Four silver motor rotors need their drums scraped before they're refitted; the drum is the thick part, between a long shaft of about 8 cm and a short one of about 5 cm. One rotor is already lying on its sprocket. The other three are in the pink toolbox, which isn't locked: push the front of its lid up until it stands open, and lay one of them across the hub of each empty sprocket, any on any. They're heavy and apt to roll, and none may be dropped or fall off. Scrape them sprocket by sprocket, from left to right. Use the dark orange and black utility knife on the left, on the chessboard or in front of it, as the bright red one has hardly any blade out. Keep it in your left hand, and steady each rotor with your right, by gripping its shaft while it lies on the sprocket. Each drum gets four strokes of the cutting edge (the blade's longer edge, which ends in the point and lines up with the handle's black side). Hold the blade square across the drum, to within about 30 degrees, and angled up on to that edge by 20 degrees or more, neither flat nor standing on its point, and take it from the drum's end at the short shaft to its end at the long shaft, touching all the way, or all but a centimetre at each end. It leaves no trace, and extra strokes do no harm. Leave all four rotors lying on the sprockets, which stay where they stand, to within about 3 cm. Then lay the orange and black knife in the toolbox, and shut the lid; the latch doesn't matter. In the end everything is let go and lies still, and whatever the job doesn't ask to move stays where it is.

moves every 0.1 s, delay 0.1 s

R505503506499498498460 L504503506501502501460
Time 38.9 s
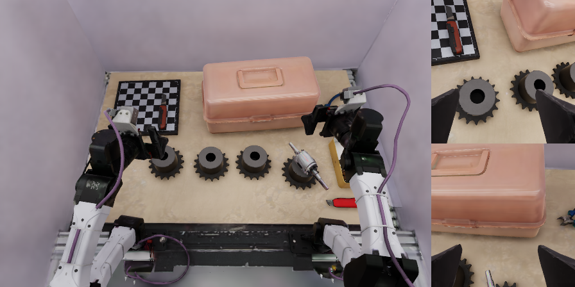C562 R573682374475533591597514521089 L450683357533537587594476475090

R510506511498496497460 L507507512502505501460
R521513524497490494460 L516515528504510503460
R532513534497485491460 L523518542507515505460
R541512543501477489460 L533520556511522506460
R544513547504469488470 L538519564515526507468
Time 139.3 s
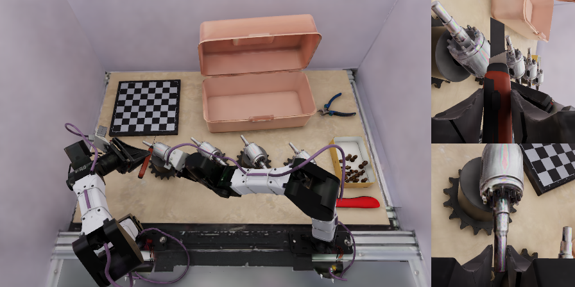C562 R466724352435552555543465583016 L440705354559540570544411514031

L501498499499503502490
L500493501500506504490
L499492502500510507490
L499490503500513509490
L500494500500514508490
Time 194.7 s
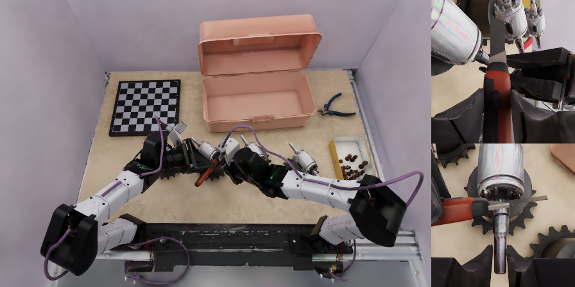C562 R503724346444564553567497574016 L492709345585540535546412490031

L487471499508494497490
L483473508503493500490
L481482519497492504490
L476497528491492506490
L473500531491492504490
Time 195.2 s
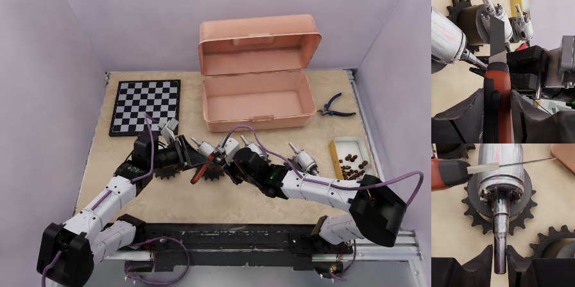C562 R503724346444564553567497574016 L488701347583536542545412487031

L473506523493494501490
L477506516495496498490
L486504509497499497490
L492503504498500497490
L497501501
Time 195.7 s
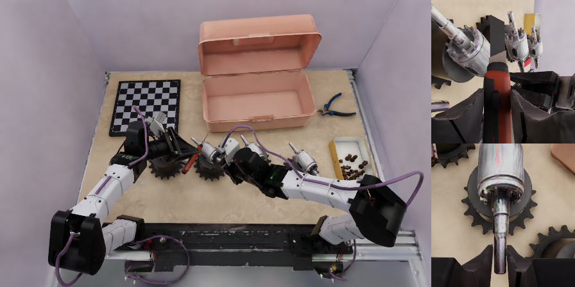C562 R503724346444564553567497574016 L479705356579542546547412499031

hold
hold
L498500501
L498500501
L498501500
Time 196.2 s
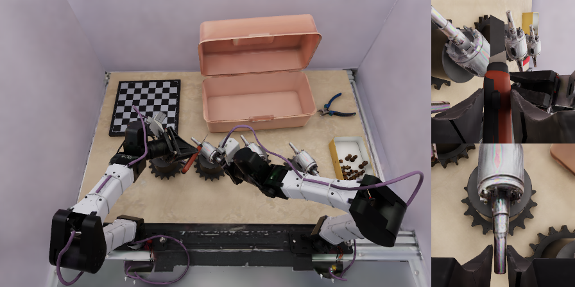C562 R503724346444564553567497574016 L479705356580540545546411498031

hold
hold
hold
L501501499
L503502498499501500490
L502501498
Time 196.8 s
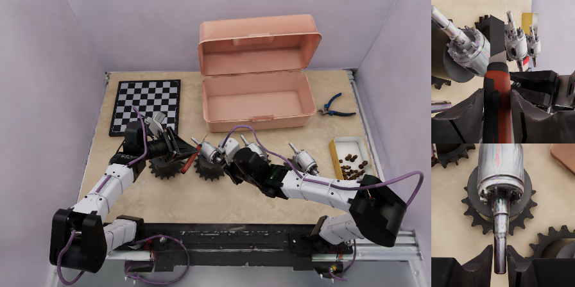C562 R503724346444564553567497574016 L479706356580540545546411499031

L502500499
L502500499
L502500499
L502500499
L502500499
L502499499
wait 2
L501500500
L502501499
L502504500498501501490
L501506501
L500509502496500501490
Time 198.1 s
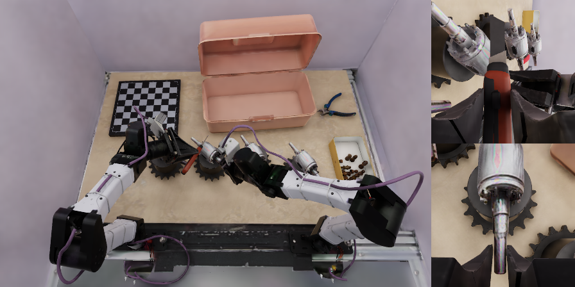C562 R503724346444564553567497574016 L479707355580541544546411500031

L500508502497499501490
L505504497498502501490
L509504493498504501490
L516504487498507501490
L520504483498509501490
